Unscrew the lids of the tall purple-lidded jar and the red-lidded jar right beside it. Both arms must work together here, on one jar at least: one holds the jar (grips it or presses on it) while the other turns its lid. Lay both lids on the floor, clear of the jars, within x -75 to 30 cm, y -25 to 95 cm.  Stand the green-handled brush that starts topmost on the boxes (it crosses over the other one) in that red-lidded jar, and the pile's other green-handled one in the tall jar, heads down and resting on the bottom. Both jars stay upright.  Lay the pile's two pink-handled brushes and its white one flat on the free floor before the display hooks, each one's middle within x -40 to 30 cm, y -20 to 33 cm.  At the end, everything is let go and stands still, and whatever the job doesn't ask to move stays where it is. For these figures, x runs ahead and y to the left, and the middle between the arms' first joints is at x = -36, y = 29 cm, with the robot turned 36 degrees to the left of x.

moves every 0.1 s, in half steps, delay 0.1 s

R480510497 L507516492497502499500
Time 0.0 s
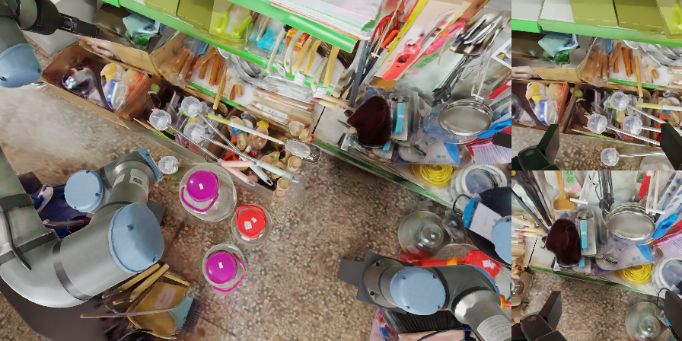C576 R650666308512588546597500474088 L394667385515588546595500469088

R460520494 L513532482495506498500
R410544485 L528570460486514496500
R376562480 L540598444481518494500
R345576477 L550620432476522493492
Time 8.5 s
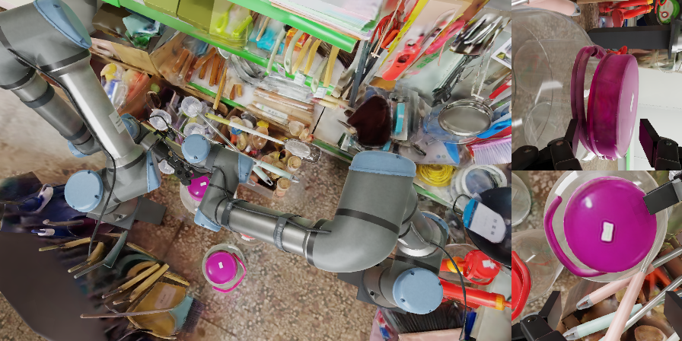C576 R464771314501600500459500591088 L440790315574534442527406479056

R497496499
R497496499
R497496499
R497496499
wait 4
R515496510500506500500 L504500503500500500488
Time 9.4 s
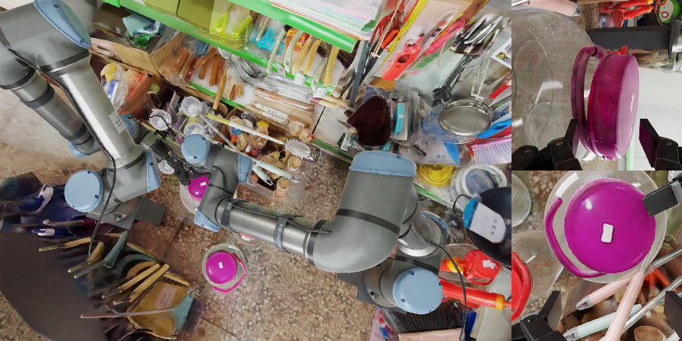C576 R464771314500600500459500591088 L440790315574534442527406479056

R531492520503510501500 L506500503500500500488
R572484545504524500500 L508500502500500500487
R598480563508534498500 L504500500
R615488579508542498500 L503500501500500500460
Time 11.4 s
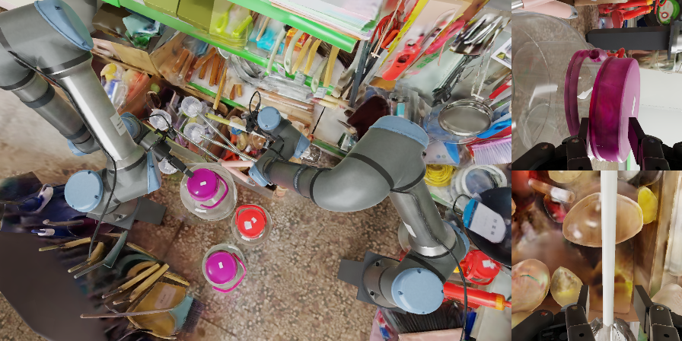C576 R522807362510599514540483590042 L442789316574535443527406479037

R503506501
R503506501
R504506498
R504504498
hold
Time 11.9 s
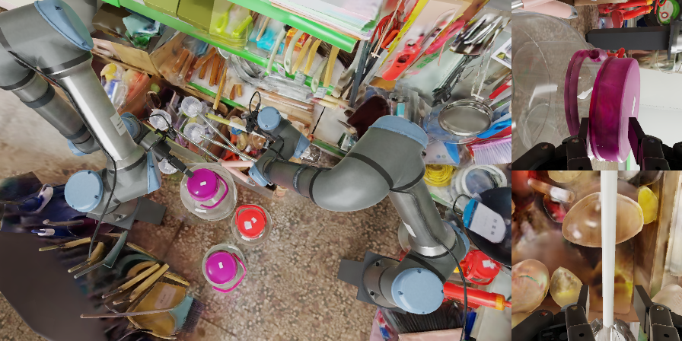C576 R522807362510599514540483590042 L442789316574534443527406479037

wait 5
R499508503 L500486500
R497516504 L500474500
R495526507 L496444502
R491530509500502500500 L493424504
R492534511 L458434532504502503490
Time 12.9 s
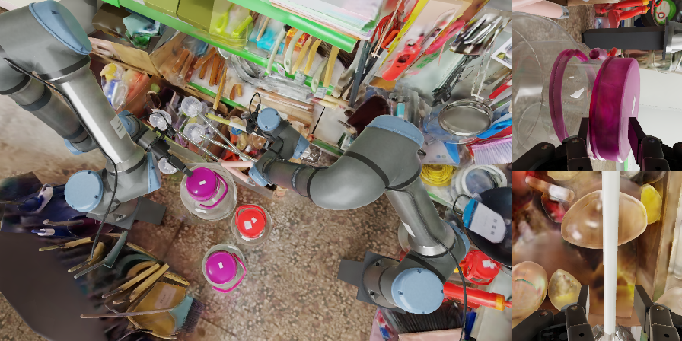C576 R522812362510599514540483590042 L441779316574534442527406480037

R491534509 L426462560505502504490
R495528507 L394490586506504506490
R494520506 L385498591506506508490
R496508505501502502460 L380504594508506507490
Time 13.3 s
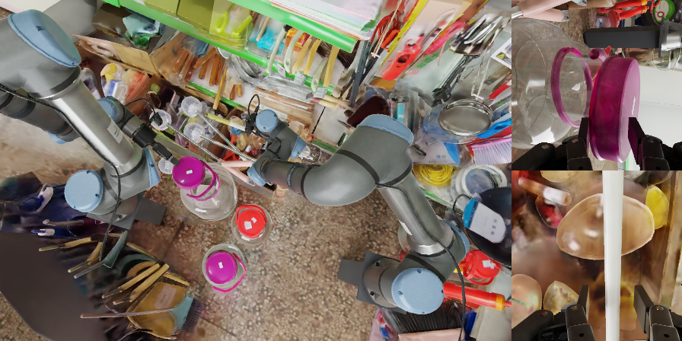C576 R521817364510599513540484590042 L425775328572538442529407476037

R497502504501502502460 L379504592506506508490
R498498501500500500460 L383512583506504508490
R500500500500500500474 L386520575506506508490
R500500500500500500486 L391536559506504506490
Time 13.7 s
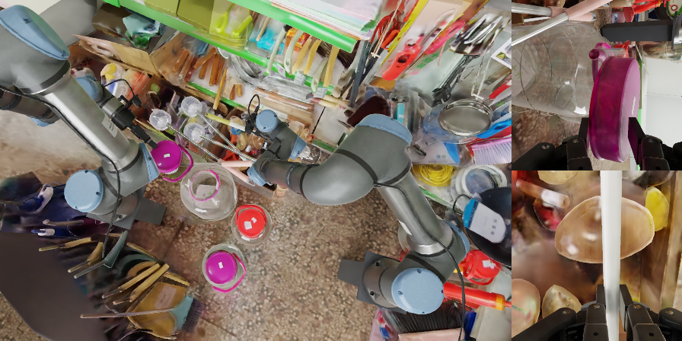C576 R521818364510599513541484590014 L404776344568544441533410472037

R498500501500500500486 L393546551506504506490
R500482500500500500486 L400562533506502508490
R500466500 L404572524508502507490
R500420500 L408590506506502508490
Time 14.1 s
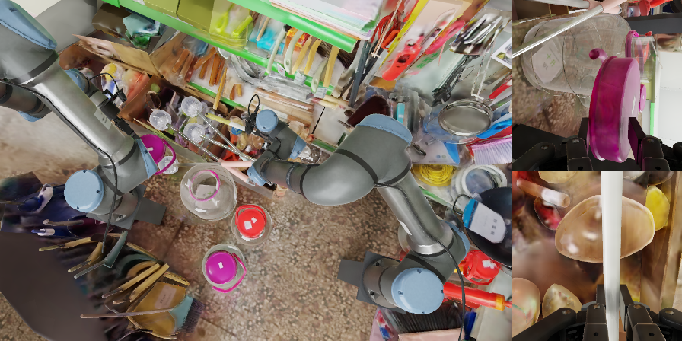C576 R521815364510599513541484590014 L386787351565548441536412468037

R500390500 L410600498506502508490
R507364496504500507490 L416614484506502508490
R513364495508500514490 L421620475507500505490
R520366491509500518490 L422626469506500506490
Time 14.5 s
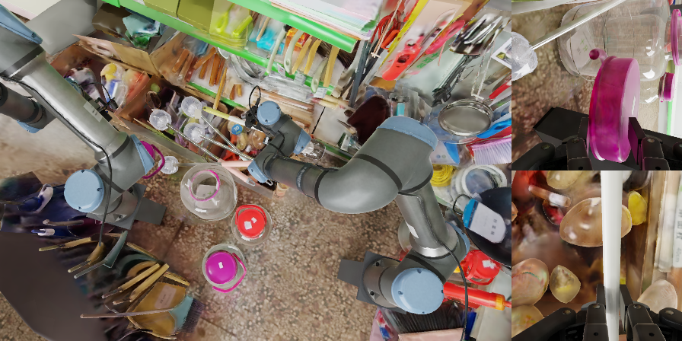C576 R523794363507599515542484589014 L371806348562553443539415464037

R521370493510500519490 L422626469506500506490
R517400493508500514490 L428630468506500506490
R512430496506500511490 L435630464506500506490
R504468498 L451634463
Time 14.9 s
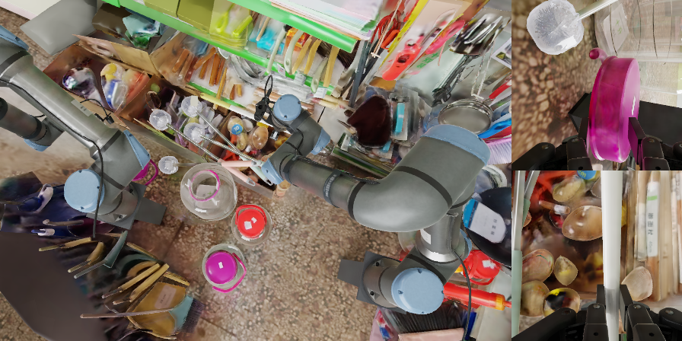C576 R526776362498598520543483589014 L358830342561557445542418461037

R503484501 L461638462
R499494503 L476634463
R501496502 L482628467
R498496501 L491600480
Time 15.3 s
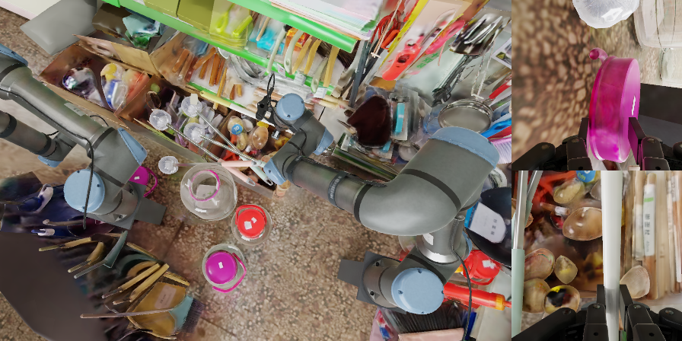C576 R526775361497598520543483589014 L353854335560558445543419461037

R498496501 L495578491
R498496501 L497544499
L496530500
L494514501501500502515
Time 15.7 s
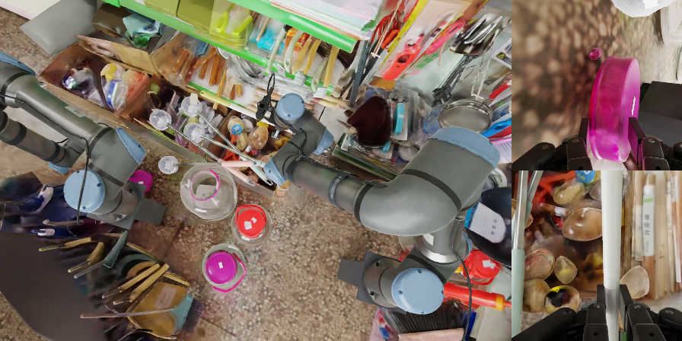C576 R526774362497598520543483588014 L353865334560558445543419461037

L495508503501500502515
L489502506501500502515
L487500509500500500511
L473492521
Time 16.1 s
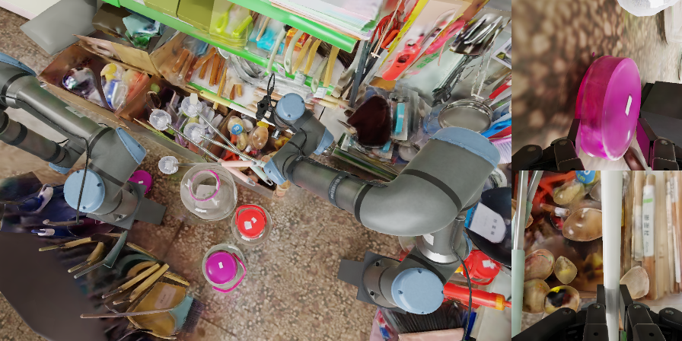C576 R526774362497598520543483588014 L352865335560558445543419461052

L464482531
L472484524
L486494512
L495502503
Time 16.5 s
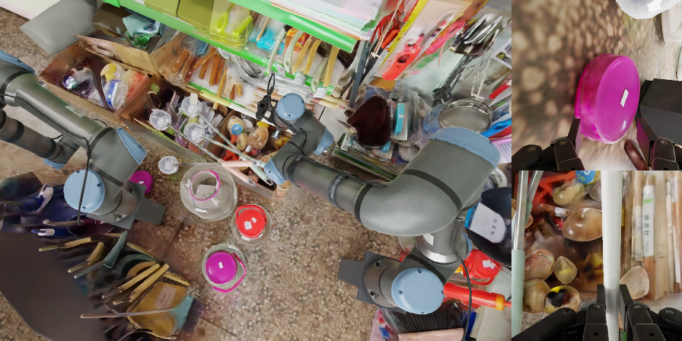C576 R526774362497598520543483588014 L348863338560558445543419461052

L495502503
L496502502
L496502502
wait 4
R507500487500490500490 L499482507504500503500
R512500475500482500490 L499462512505500504500
R529500444500460500490 L502416529509500509500
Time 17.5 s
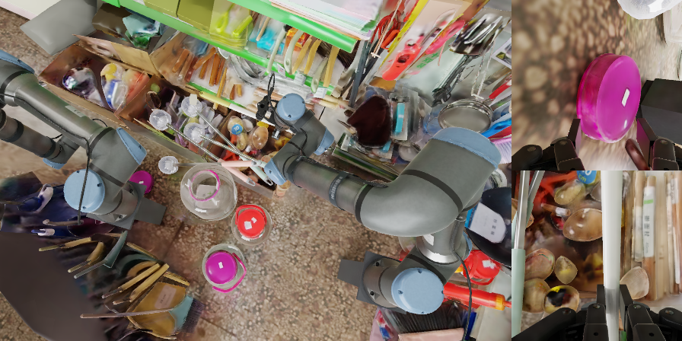C576 R527774360496598520539483591014 L347860340559560446544420459052

R540502422500446500490 L503386539511502512500
R548502404500432500490 L519362549516504517500
R550502403500428500490 L536362546517504516500
R551502400500426500490 L566368542519506515500
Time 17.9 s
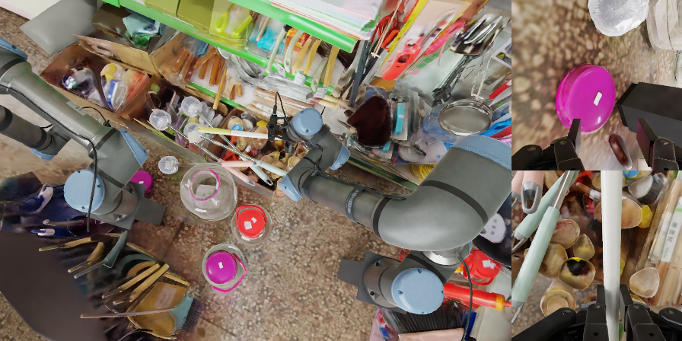C576 R535774344488598517501483599014 L351838347553569451550428452052

R554504401500428500490 L580376539519508515500
R554514401500430500490 L600386535520512516500
R553520404500428500490 L604390533519512515500
R554534405500428500490 L612394526521512514500
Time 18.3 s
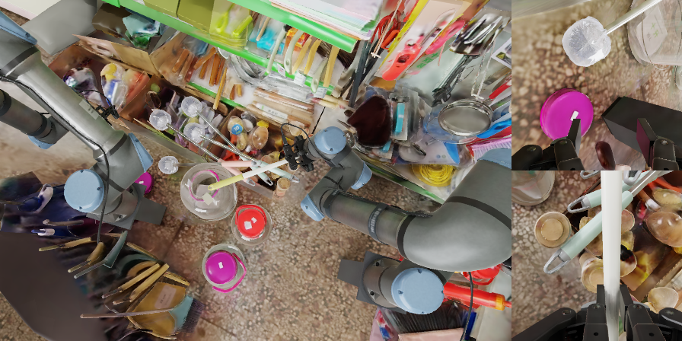C576 R544776326481598510457483588014 L368816354542580457553440440052

R554544410500428500490 L613396521521512514500
R554572414500430500490 L620400508522512515500
R553594422497432499490 L621404501519512515500
R545618435497446499490 L626410489519512515500
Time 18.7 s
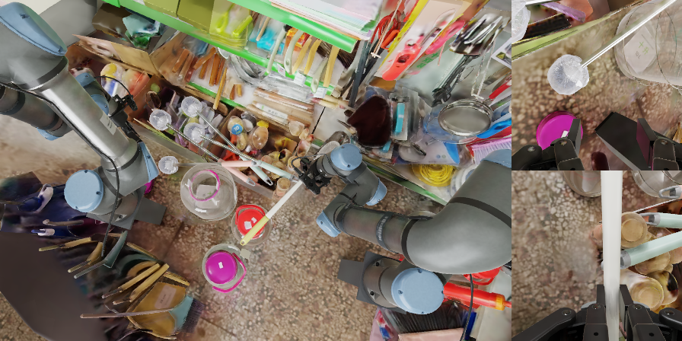C576 R553787311478598501422482560014 L389797356532588465553453429052

R533626448497458499490 L628414481521514514500
R521636464499474498490 L630422467521514514500
R516640471499482498490 L629426458521512514500
R508646482499492498490 L631432448519512515500
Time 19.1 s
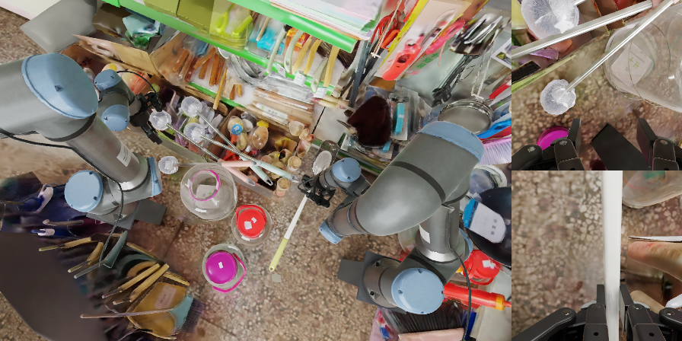C576 R557810303478598496411482543014 L413783351521595475550468420052

R504648486 L631436443519512515500
R500648491 L620446445517512511500
R502648490 L606454448515510510500
R502648490 L573468463511508508500
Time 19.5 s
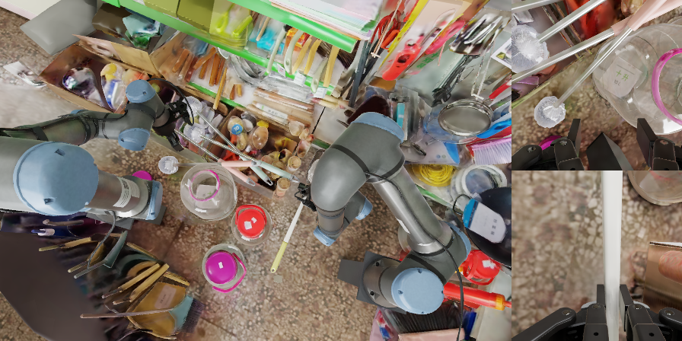C576 R557837302478598496411482541014 L435772341512598485546481413052

R503648489 L549478476507504505500
R502632492 L519490490
R504620491 L510496497
R503592494
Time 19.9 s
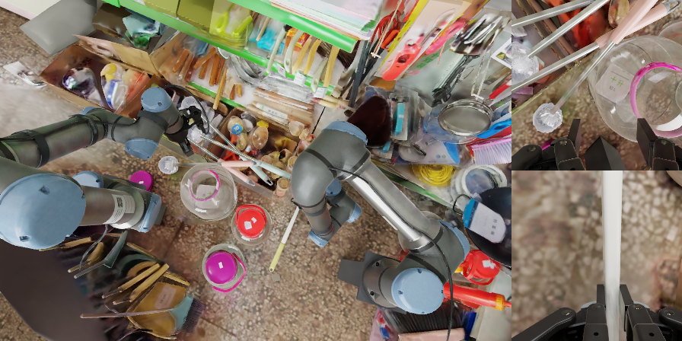C576 R556861301478598495411482541014 L441769338509599488545485412052

R506574494
R505546497
R505532497
R505516497500500500528
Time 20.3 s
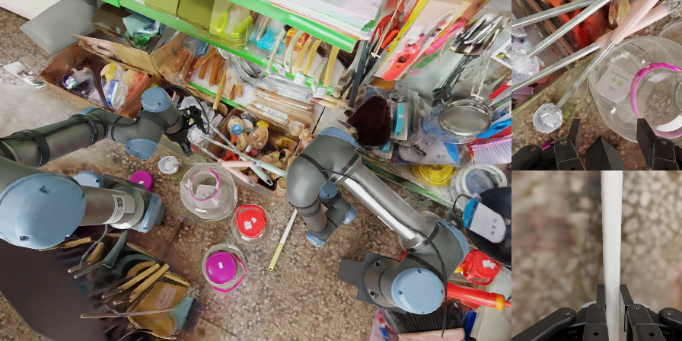C576 R556871301479598495411482541014 L441769338509599488545485412052

R505508497500500500528
R506502494499500498528
R504502495499500498519
R504502495499500498506
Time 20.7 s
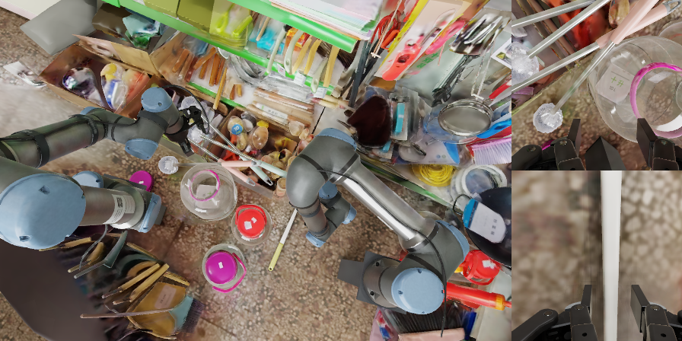C576 R556872301479598495411482541042 L441769338509599488545485412052

R504502498
R505502497
R505502497
R504502498
hold
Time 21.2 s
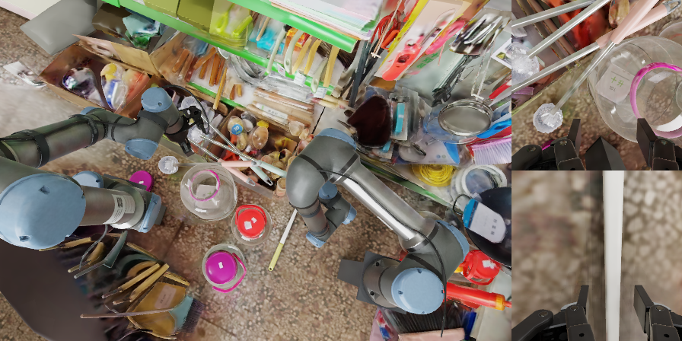C576 R557872301479598495411483541042 L441769338509599488545485412052

hold
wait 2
R497482495498506501500
R494464489497510499500
R486418478497524499500
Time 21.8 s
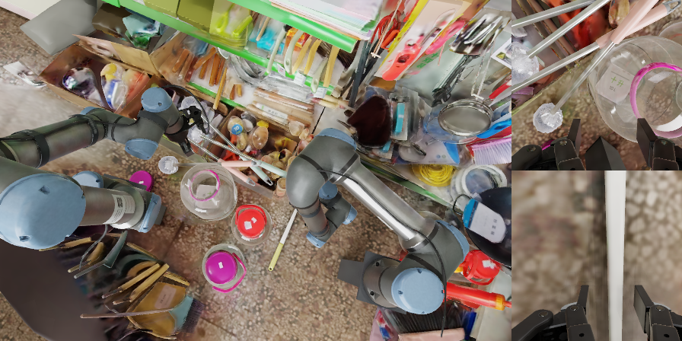C576 R557870299479598495412483544042 L441769338509599488545485412052

R479388470499532498500
R477362462497540499500
R476358460496540497500
R476354460496542497500
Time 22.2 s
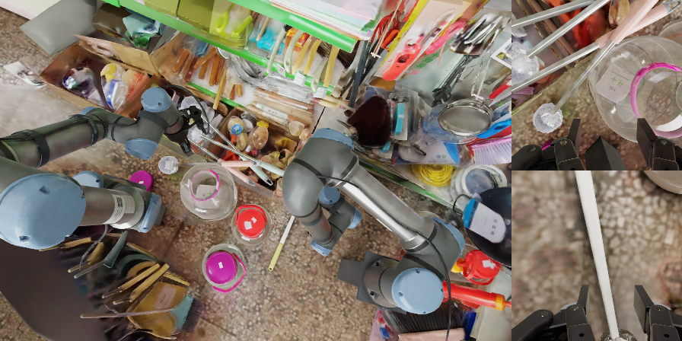C576 R554848293480598497424486563042 L441769338509599488545485412052

R476354459496542497500
R471364459496546497500
R466370457496550497500
R458384456497558499500 L514502488501504502500
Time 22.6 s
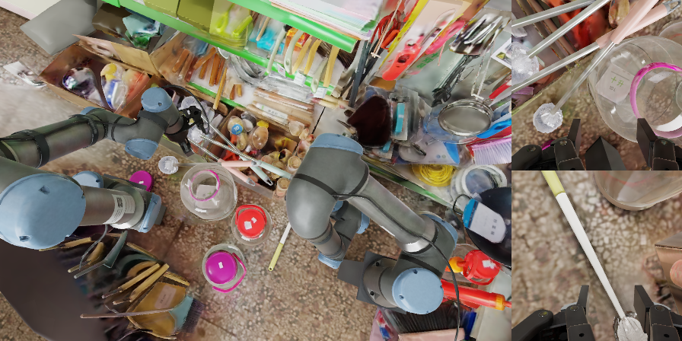C576 R549822285482598501445489583042 L441769338509599488545485412052

R453392455496564500500 L528504476503506501500
R443408453494572501500 L564510445505514502500
R439418453493578499500 L588514423506520503500
R431432451493584499500 L609520403507524505493
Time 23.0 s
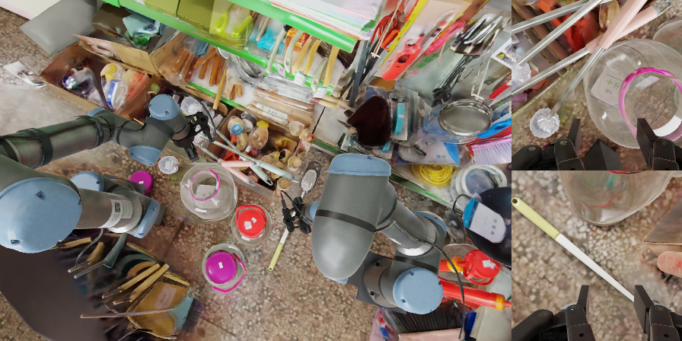C576 R540805277484599505487493599042 L451771329507599490538488408052

R426438451493590499500 L612520404507524505493
R416448450494594501500 L615520402508524502490
R414454451495596503500 L617520401508526502500
R417466451498592505500 L616520399508524502494
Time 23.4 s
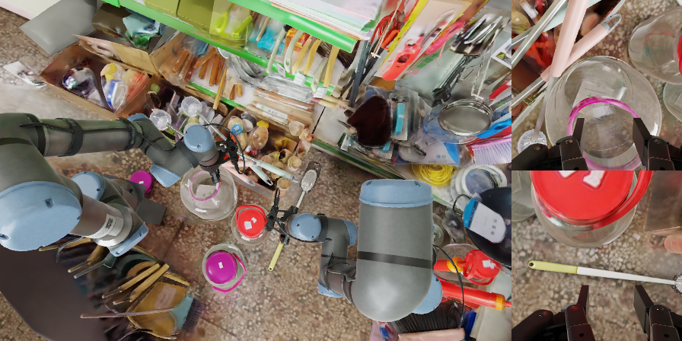C576 R526795268489599509545497589042 L472775311504600494523494403042

R423472453502588508500 L616520399507524505500
R432484457509576513500 L604518410507522505495
R435490460515568515500 L595518419506522503500
R448508467527552520517 L564512445505514502500
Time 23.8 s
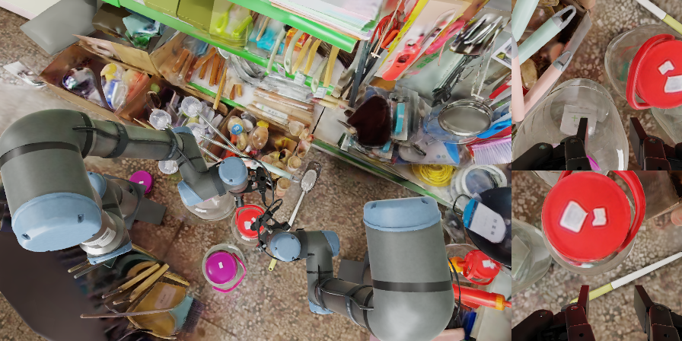C576 R513792260489598519583498556042 L492778294500600499509499400037

R457518471533542523517 L543508461503510501500
R473538480549524528531 L517504484
R483548484558512528519 L508502494
R492552489561502524525
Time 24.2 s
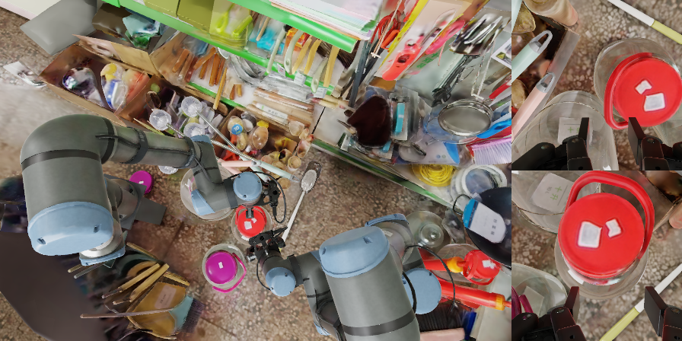C576 R507798256480585549592500538071 L497779289500600500505500400037

R493548488555500523513
R498534492539500518514
R496522493525500512505
R498508496510500506500
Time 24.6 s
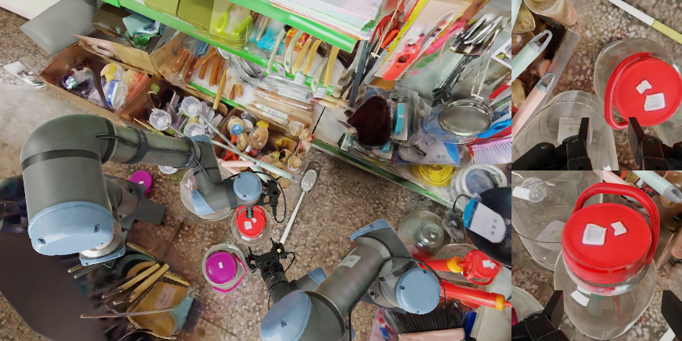C576 R507804255472566570593500538087 L497779289500600500505500400037

R498504496
hold
hold
hold
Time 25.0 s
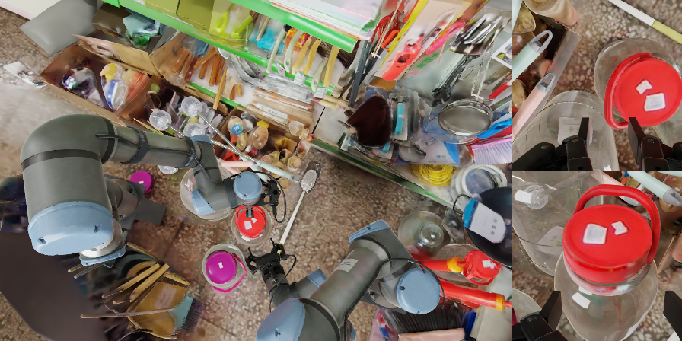C576 R506805254471564571592500538087 L497779289500600500505500400037

R493514513 L503524496500502500500
R486528525 L506548494500506500500
R476550549 L507584492500510500500
R471562561 L506602490500512500500
R474556557 L501590493500508500500
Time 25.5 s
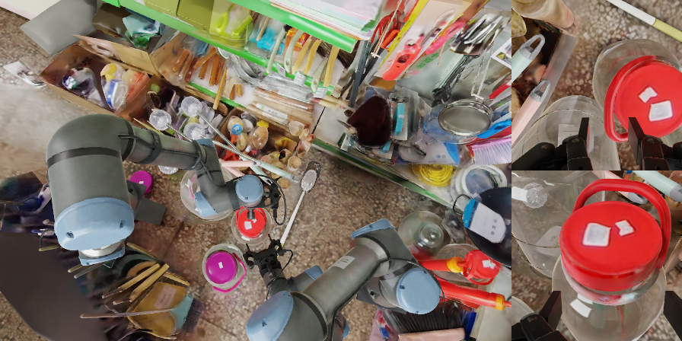C576 R503813261471564571592500538087 L499792289500600500500500400037

R482540543 L500564496
R490522524 L500538500
R493516517 L499532498
R496508509500500500463 L499522498
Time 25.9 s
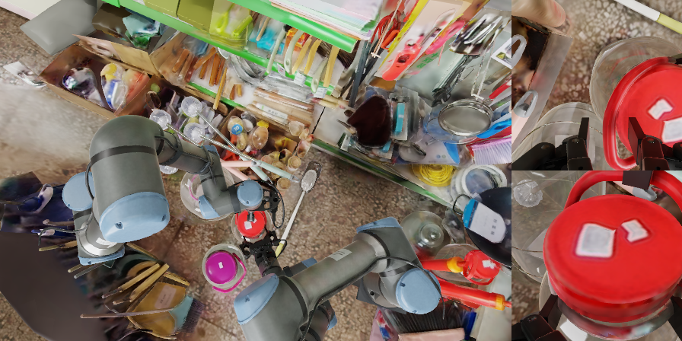C576 R500818267471564571592500538087 L499801288500600500498500400037

R498504505500500500463 L499516498
R498500501500500500463 L500508500
R500500500500500500469
R500500500500500500469
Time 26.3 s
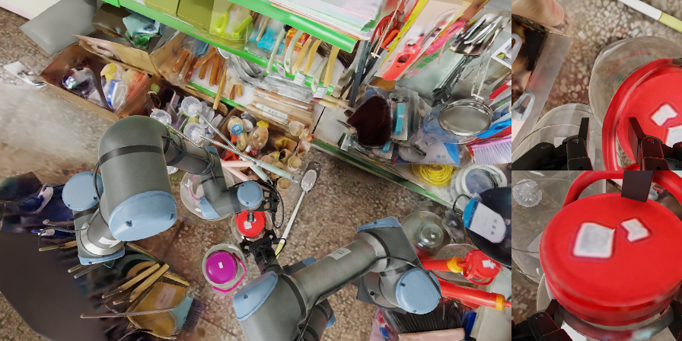C576 R500819268471564571592500538081 L499803288500600500498500400037

R500500500500500500469
hold
L496500500500494500477
L491500500500490500477
L491500500500492500464
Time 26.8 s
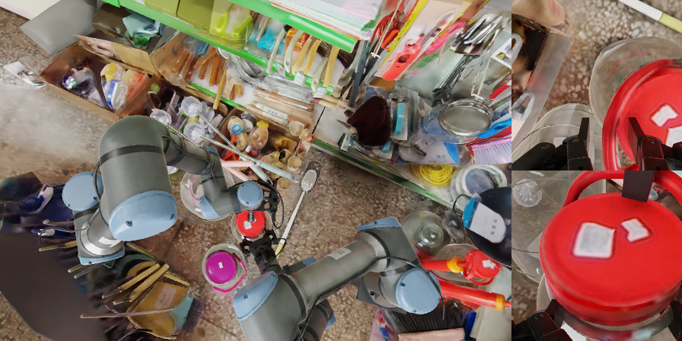C576 R500819268471564571592500538081 L498803288500600500501500400020

L496500500500496500480
L496500500500496500486
L496500500500494500486
L493500499500490500486
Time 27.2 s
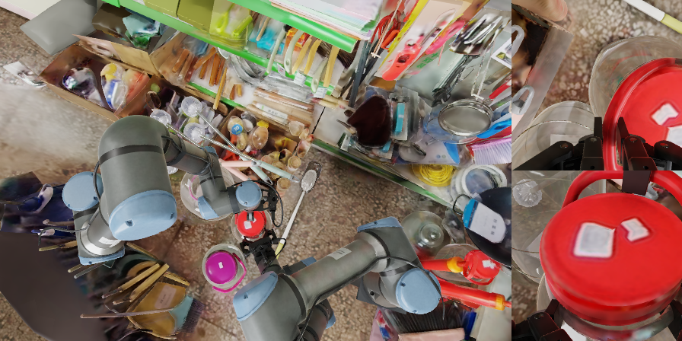C576 R500819268471564571592500538081 L497803288501600500504500400014

L491500500501488502490
L484500500501476502490
L478500498501466502490
L471498493500448500490
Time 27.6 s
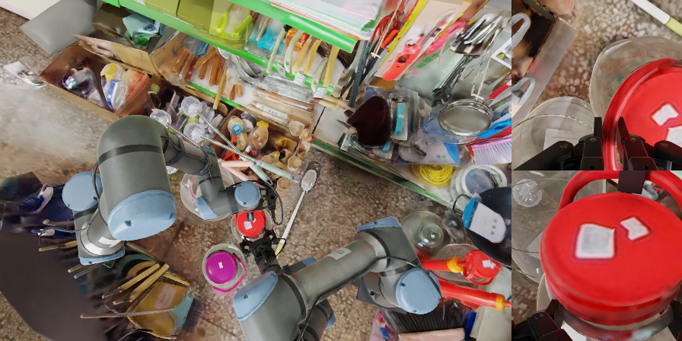C576 R500819268471564571592500538081 L495803288500600501518501402014

L467498488498438501490
L463498481500426500490
L464498479500422500490
L464500472500418500490
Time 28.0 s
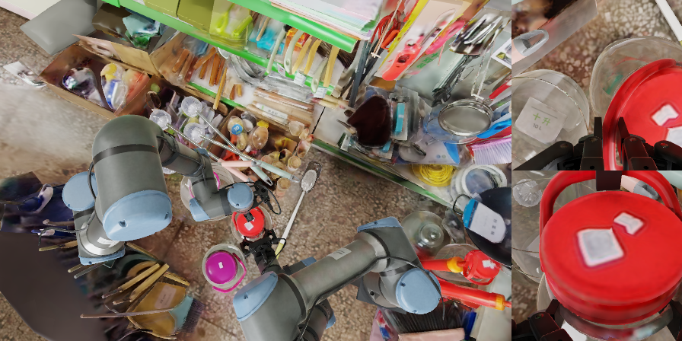C576 R500819268471564571592500538080 L489803285499600501558501419014

L470498469499418498490
L476498463499418498490
L478498459500418500490
L486498462500426500490
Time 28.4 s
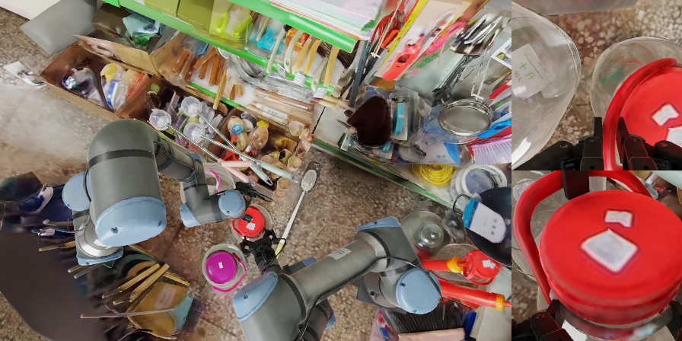C576 R500819268471564571592500538080 L484803279499600500591501459014

L492496464502434499490
L497496474501454497490
L500498484499470498490
L502492495499488498490
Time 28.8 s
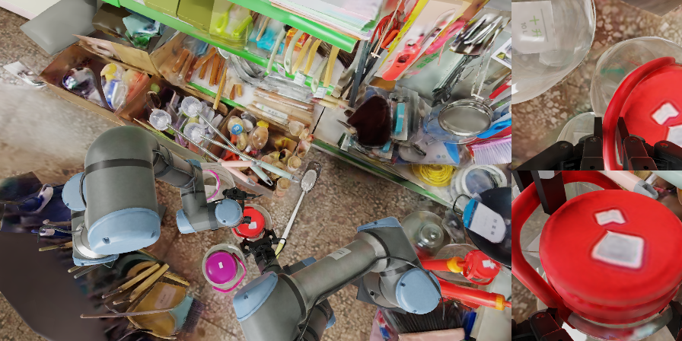C576 R500819268471564571592500538080 L482803274500600500600500492014

L503486496
L502486499
L502492499
hold
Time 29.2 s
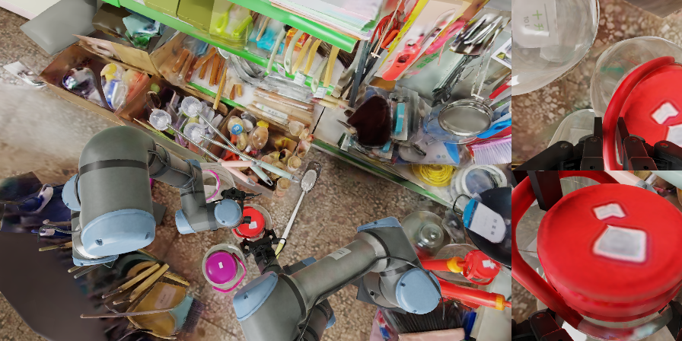C576 R500819268471564571592500538080 L482801274500600500600500494014

hold
hold
R498500501500500500514 L503486501
R500500500500500500508 L503472501
R503490489500500500508 L502440499
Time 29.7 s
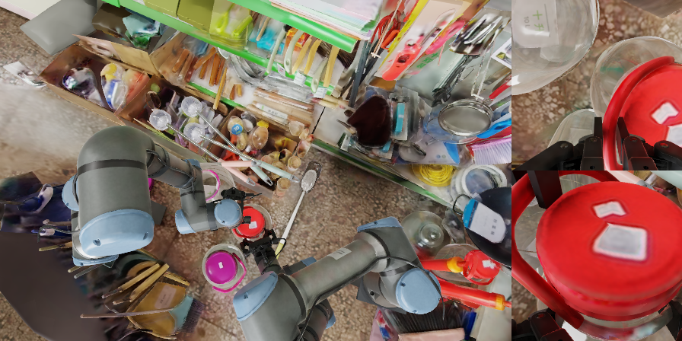C576 R500819268471564571592500538081 L482799274500600500600500494014

R508480477500500500506 L499416498
R516460457 L467420477
R521450446 L438442456
R514462458 L403468429
